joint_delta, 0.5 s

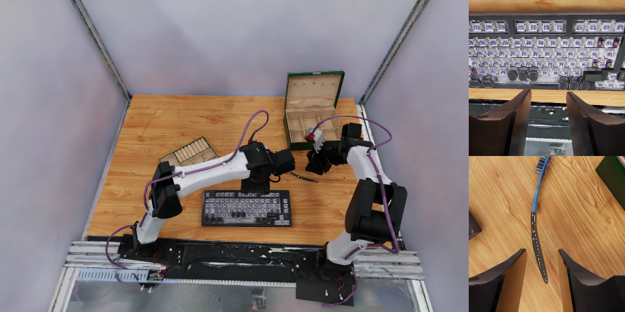R joints -6 96 67 -44 -43 -61, 351 -248 97, 28 66 -70, 89 -44 -5, 34. L joints -64 119 117 -83 -18 -68, 199 -47 146, 29 7 -95, 10 -99 -4, 37. Camera -146 -47 954, 50 9 -86, 13 -99 -3

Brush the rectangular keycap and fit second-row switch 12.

done
